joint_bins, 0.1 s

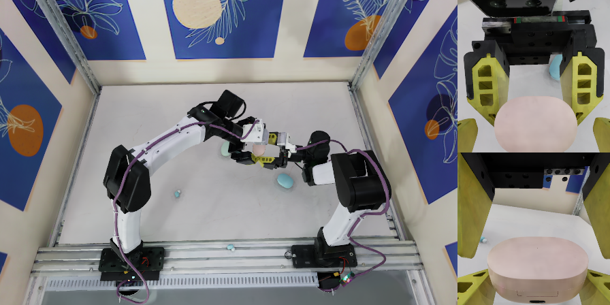R joints 6 100 30 69 -74 -13, 310 -111 167, 17 98 -1, 96 -17 21, 58. L joints -43 112 99 -41 32 54, 306 -99 193, 1 -72 -69, -96 18 -21, 84. Camera -179 -9 961, 52 0 -86, -2 -100 -1

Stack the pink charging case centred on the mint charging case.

128 128 128 128 128 128 49 128 128 128 128 128 128 234
